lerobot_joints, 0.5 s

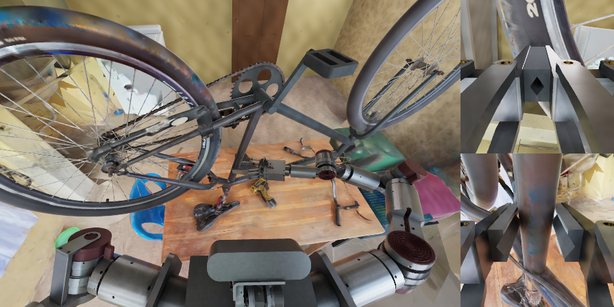R joints -19 42 28 -110 87 24 7, 390 8 382, 23 95 -21, 94 -27 -19, 31. L joints 43 -83 -77 -62 22 -67 -93, 207 512 880, 98 18 5, 7 -9 -99, 0. Camera -60 46 1019, 64 -1 -77, -1 -100 1
{"right_j1.pos": -19.2, "right_j2.pos": 42.3, "right_j3.pos": 27.7, "right_j4.pos": -110.1, "right_j5.pos": 87.5, "right_j6.pos": 24.3, "right_j7.pos": 7.1, "right_grip.pos": 38, "left_j1.pos": 43.3, "left_j2.pos": -83.5, "left_j3.pos": -76.6, "left_j4.pos": -62.1, "left_j5.pos": 22.1, "left_j6.pos": -67.0, "left_j7.pos": -93.3, "left_grip.pos": 0}

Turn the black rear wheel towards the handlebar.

{"right_j1.pos": -19.2, "right_j2.pos": 42.3, "right_j3.pos": 27.7, "right_j4.pos": -110.1, "right_j5.pos": 87.5, "right_j6.pos": 24.3, "right_j7.pos": 7.1, "right_grip.pos": 24, "left_j1.pos": 48.2, "left_j2.pos": -86.0, "left_j3.pos": -77.8, "left_j4.pos": -58.8, "left_j5.pos": 19.9, "left_j6.pos": -67.6, "left_j7.pos": -95.1, "left_grip.pos": 0}
